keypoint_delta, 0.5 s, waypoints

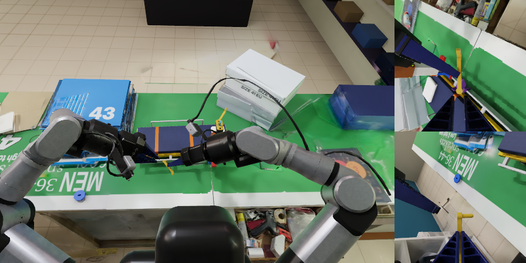R -62 678 358, -86 52 4, 47 75 47, 5. L -107 655 363, 75 66 0, -60 68 -43, 14. Camera 922, 3 81 59, 100 -4 0

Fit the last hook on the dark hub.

R577437450499477560495473547 L576466521509492532492502543
